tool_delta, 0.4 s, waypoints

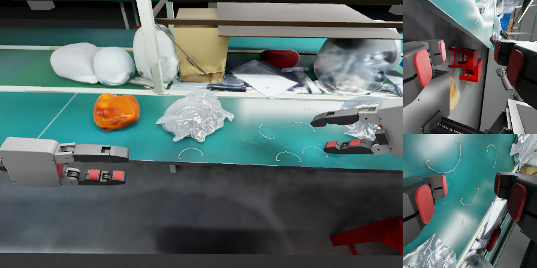R 455 519 492, -55 66 51, -54 -75 38, 106. L -258 532 358, 93 33 19, 33 -94 1, 106. Base. Head 0 46. Camera 580, 0 72 69, 100 0 0

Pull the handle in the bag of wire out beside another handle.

R499501497501501501499 L500500500500500500500 B500500500
